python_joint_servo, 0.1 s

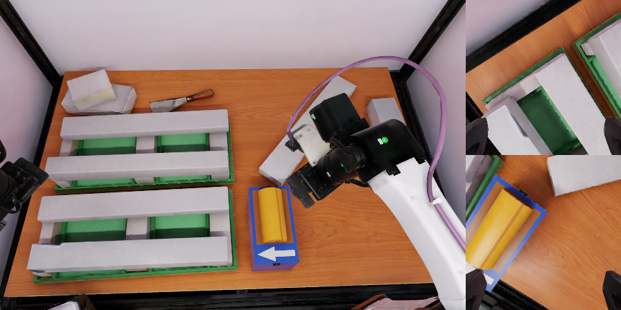R joints 25 86 93 -82 -1 -13, 271 -174 242, 21 13 -97, 61 -80 2, 88. L joints 22 76 78 -78 -10 -38, 228 427 214, 16 24 -96, 87 -49 2, 88. Camera -6 1 870, 47 -2 -88, 0 -100 2
right.servo_j([0.441, 1.502, 1.616, -1.428, -0.026, -0.220])
right.gripper.move(0.088)
left.servo_j([0.379, 1.332, 1.354, -1.353, -0.171, -0.664])
left.gripper.move(0.088)

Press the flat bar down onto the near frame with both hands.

right.servo_j([0.239, 1.357, 1.482, -1.373, -0.091, -0.307])
left.servo_j([0.386, 1.332, 1.374, -1.348, -0.205, -0.636])
